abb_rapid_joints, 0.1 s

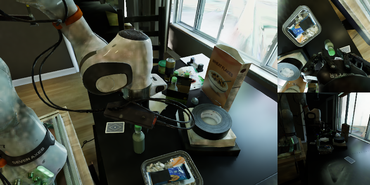R joints 6 -8 -23 -167 -9 160 -48, 328 -85 152, 0 0 -100, -65 76 0, 60. Camera 158 -398 628, 37 66 -65, 86 -51 -3
MoveAbsJ [6.0,-8.1,-23.3,-167.4,-9.3,160.0,-47.8], vmax, fine, tool0;
g_MoveTo 60.4;

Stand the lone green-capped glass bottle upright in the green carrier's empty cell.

MoveAbsJ [6.3,-7.7,-23.4,-167.3,-8.1,160.0,-48.3], vmax, fine, tool0;
g_MoveTo 19.2;
